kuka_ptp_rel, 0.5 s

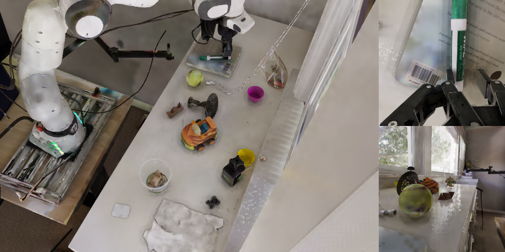R joints 44 23 -2 -95 0 119 21, 495 452 37, 0 1 -100, -38 93 0, 36. Camera 679 -485 1009, -18 50 -85, 94 33 0

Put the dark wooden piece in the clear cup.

PTP_REL {A1 -2.99, A2 -11.94, A3 -0.10, A4 -10.45, A5 -0.28, A6 -1.41, A7 -11.75}
GRIP(43.0)
